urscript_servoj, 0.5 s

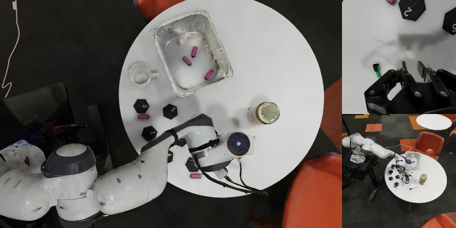R joints -28 68 27 -64 -32 125 -23, 747 -145 73, 0 -3 -100, -43 90 -3, 32. Camera 564 -71 1207, 2 9 -100, 96 -28 0
servoj([-0.4800, 1.1810, 0.4656, -1.1183, -0.5661, 2.1878, -0.3973])
rq_move(161)

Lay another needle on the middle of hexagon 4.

servoj([-0.4374, 1.3167, 0.4705, -0.9163, -0.5469, 2.1275, -0.4566])
rq_move(163)
